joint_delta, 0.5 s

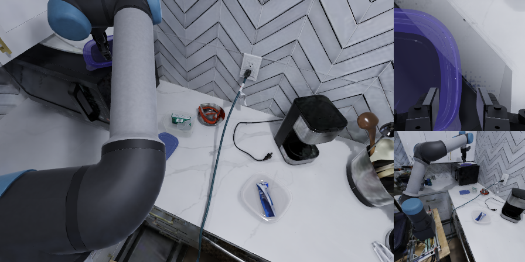R joints -149 -54 39 -92 -85 -285, 605 543 415, 21 22 -95, -66 -69 -31, 34. Camera 157 12 827, 53 24 -81, 41 -91 0

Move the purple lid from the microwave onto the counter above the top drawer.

R499514476515501495501
